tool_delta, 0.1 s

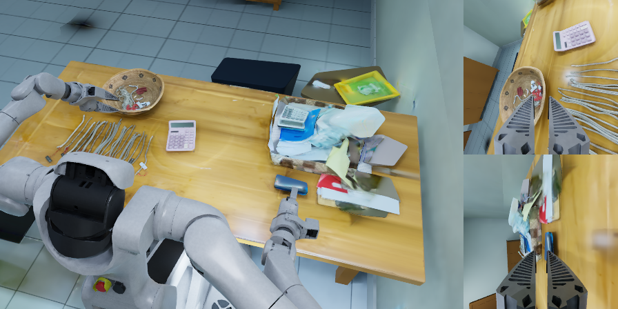R 210 1054 620, 26 47 84, -14 88 -45, 26. L -483 1021 1023, 42 77 49, 1 53 -85, 35. Camera 1150, 0 80 60, 100 1 0

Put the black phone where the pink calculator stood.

done
